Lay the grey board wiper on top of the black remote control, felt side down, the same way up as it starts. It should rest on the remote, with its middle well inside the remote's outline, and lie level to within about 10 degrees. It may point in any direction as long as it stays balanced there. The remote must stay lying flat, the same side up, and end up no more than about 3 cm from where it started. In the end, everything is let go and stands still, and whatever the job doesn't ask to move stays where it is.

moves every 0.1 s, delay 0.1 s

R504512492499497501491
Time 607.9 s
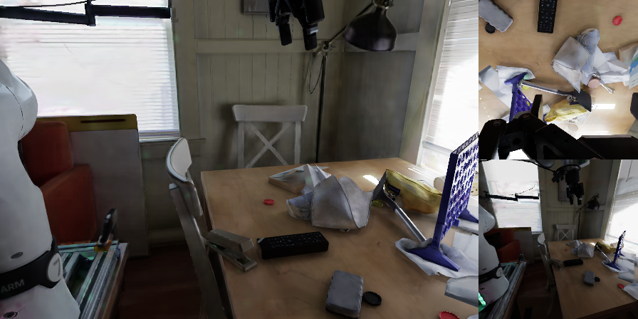C518 R530499409523595521465488593089e407436342

R508524484498493501491
R511535476497490501494
R511530479497491501500
R512532478497491501500
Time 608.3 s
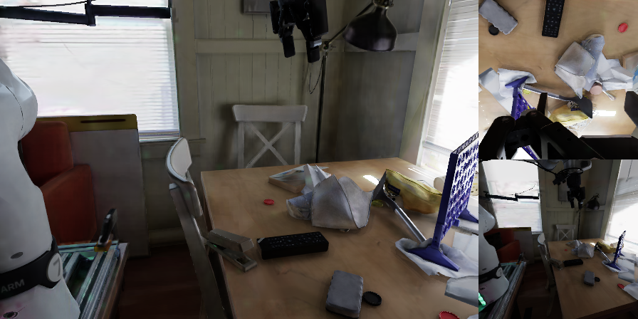C518 R531505405521596520461489591079e408436342

R512532478497490501500
R513536475496488500500
R511528480497491500500
R511530479496490500500
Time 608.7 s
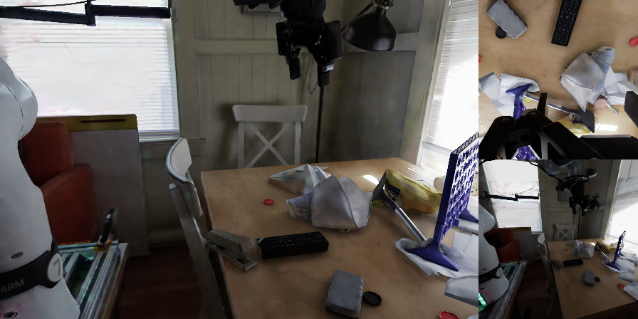C518 R534515398517597519453491588079e412435343

R512532478496489500500
R513536475496488500500
R511530479497491500500
R512531478496490500500
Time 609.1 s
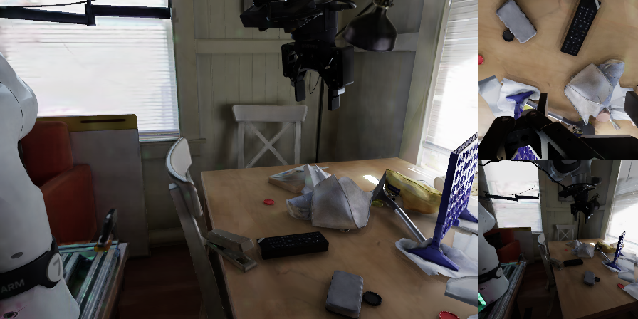C518 R537524393514597518445492583079e417435343

R512533478496489500500
R513537476495488500500
R511530480496491500500
R511532479496490500500
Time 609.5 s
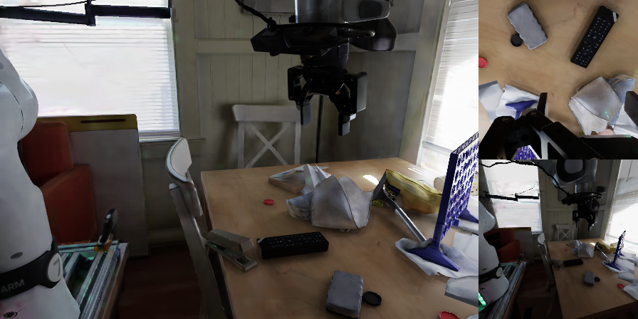C518 R540534387511598516438494578079e423435344

R511534479496489500500
R512538477496488501500
R510531480497491500500
R511533481496490500500
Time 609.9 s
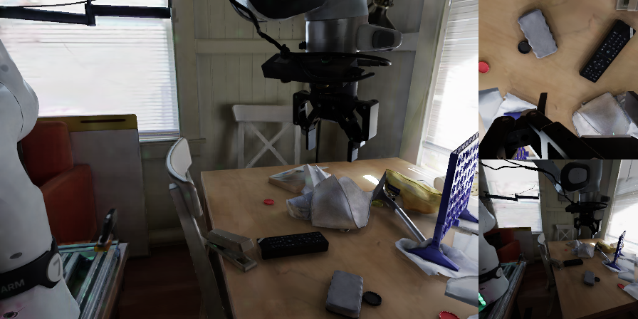C518 R542546381508599513430496572079e430435346

R511535481496489500500
R512540479496488501500
R510532482496490501500
R511534482496490501500
